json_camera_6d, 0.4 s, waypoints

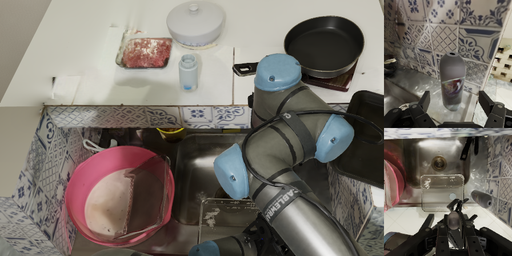R 167 93 931, 8 60 80, 99 2 -12, 22. L 282 278 1070, 86 -6 50, 39 71 -59, 87. Camera 1169, -9 -62 -78
{"right": {"position": [0.167, 0.093, 0.931], "rotation": [0.085, -0.803, 0.590, 0.993, 0.018, -0.118], "gripper": 0.022}, "left": {"position": [0.282, 0.278, 1.070], "rotation": [0.321, -0.704, -0.634, 0.391, 0.708, -0.589], "gripper": 0.087}}

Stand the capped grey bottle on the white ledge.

{"right": {"position": [0.167, 0.093, 0.931], "rotation": [0.085, -0.803, 0.591, 0.993, 0.017, -0.120], "gripper": 0.000}, "left": {"position": [0.343, 0.270, 1.102], "rotation": [0.320, -0.704, -0.634, 0.390, 0.708, -0.589], "gripper": 0.087}}
